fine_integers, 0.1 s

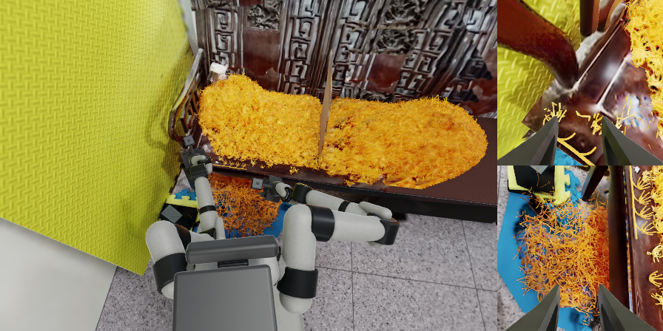R 371 -101 92, 35 55 -76, 94 -23 26, 32. L 596 198 71, 78 27 -57, 31 -95 -2, 37. Camera -135 -32 1227, 48 -2 -88, -7 -100 -2
37111,-10064,9226,-20984,-18003,-9872,3234,59640,19802,7136,-26165,-4041,-13593,3721

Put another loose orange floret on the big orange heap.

37101,-10076,9197,-20997,-18001,-9872,3398,59469,21256,6633,-25738,-4996,-13517,3798
